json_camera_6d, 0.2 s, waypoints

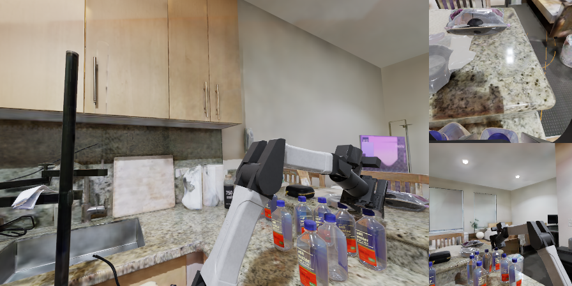R 504 228 557, 80 52 31, 40 -7 -92, 59. Camera 376, -3 -100 6
{"arm": {"position": [0.504, 0.228, 0.557], "rotation": [0.457, -0.850, 0.261, 0.396, -0.068, -0.916], "gripper": 0.059}}

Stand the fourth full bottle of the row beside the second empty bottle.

{"arm": {"position": [0.508, 0.229, 0.558], "rotation": [0.451, -0.854, 0.261, 0.396, -0.071, -0.915], "gripper": 0.058}}
